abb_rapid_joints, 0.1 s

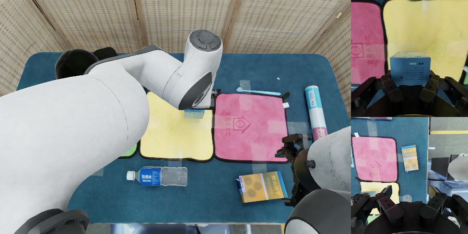R joints 1 -42 0 -154 0 112 45, 327 -244 303, 0 0 -100, -100 0 0, 85. L joints -17 35 -12 -99 11 134 100, 598 -69 92, 3 0 -100, 0 100 0, 68. Camera 276 -18 746, 38 2 -93, 4 -100 -1
T_ROB_R: MoveAbsJ [0.6,-41.5,0.2,-153.5,0.4,112.2,45.5], vmax, fine, tool0;
T_ROB_R: g_MoveTo 84.9;
T_ROB_L: MoveAbsJ [-17.4,34.9,-12.1,-98.9,10.6,134.5,100.3], vmax, fine, tool0;
T_ROB_L: g_MoveTo 67.8;

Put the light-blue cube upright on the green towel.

T_ROB_L: MoveAbsJ [-15.9,31.1,-13.3,-101.2,8.9,131.3,102.5], vmax, fine, tool0;
T_ROB_L: g_MoveTo 67.6;
